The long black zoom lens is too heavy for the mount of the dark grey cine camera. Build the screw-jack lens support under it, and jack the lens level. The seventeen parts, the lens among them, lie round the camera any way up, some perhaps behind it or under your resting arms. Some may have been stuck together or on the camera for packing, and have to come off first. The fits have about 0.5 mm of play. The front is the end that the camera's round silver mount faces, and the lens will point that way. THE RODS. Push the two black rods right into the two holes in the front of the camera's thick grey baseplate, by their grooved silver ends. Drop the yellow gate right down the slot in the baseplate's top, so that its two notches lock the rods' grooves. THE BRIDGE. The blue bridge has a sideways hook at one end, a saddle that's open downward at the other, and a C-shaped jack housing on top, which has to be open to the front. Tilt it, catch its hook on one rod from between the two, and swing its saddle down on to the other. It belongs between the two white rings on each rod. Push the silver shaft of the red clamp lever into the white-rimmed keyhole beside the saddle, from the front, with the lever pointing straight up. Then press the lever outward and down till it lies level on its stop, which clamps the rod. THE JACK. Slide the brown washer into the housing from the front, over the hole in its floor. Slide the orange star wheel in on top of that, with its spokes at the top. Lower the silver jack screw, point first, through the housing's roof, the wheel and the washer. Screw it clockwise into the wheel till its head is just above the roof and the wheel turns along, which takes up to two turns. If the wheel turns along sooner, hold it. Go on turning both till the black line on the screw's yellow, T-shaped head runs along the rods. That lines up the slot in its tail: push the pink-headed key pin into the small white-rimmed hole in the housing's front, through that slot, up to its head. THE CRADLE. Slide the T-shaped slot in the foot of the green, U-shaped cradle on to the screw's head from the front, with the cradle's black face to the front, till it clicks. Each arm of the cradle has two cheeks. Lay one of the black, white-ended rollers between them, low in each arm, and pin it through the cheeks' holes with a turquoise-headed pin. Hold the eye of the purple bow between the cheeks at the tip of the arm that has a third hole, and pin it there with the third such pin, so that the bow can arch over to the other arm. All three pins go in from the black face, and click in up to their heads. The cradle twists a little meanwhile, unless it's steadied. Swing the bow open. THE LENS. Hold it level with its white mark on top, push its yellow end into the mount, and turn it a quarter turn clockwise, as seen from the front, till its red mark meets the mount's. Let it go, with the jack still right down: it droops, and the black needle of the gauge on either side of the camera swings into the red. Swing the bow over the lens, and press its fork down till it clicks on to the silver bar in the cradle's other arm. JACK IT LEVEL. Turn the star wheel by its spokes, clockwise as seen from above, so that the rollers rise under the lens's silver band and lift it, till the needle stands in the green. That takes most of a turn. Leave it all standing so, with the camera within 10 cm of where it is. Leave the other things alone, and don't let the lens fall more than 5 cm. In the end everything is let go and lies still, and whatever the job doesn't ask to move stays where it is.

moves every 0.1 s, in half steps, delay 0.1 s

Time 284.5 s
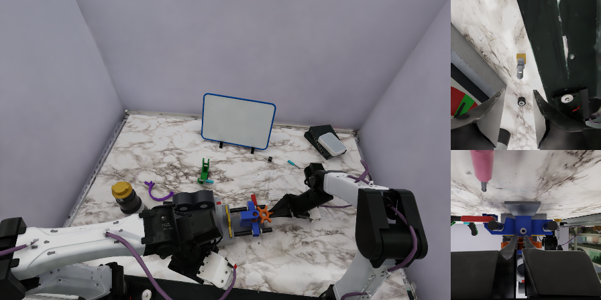C551 R544690332439579491517502401007 L484676290532593485459500409037

R510494495495502511500
R508492496493502510500
R503488497495502509500
R499486497495502509500
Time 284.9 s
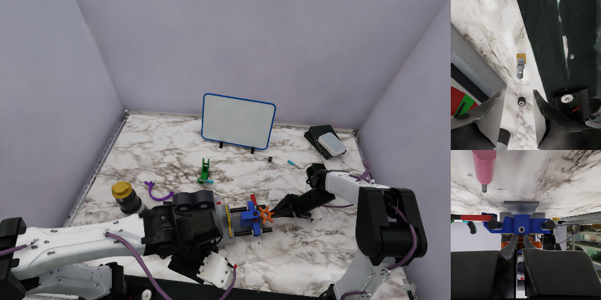C551 R545690332439578490518502402007 L484676290532593485459500409037

R499484497495504509500
R499484497495504509500
R499484497495504509500
R499484497495504509500
R499484497495504509500
R499484497495504509500
R499486497495504509500
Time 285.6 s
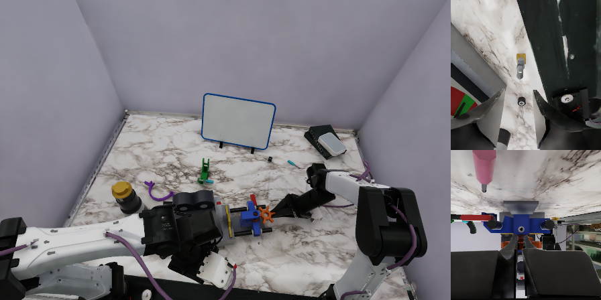C551 R546689332438578490518501402007 L484676290532593485459500409037

R496488499498502508500
R494490500498502506500
R496492501
R496494501
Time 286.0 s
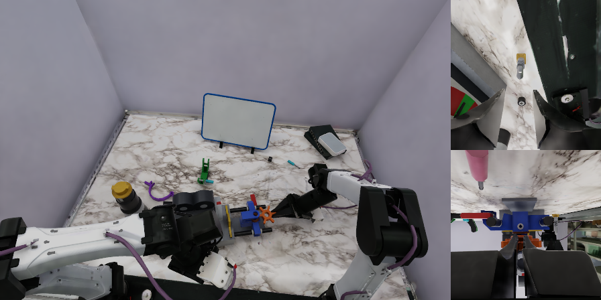C551 R546688331437577489516500401007 L484676290532593485459500409037

R496496501
R495498503
R497498503
hold
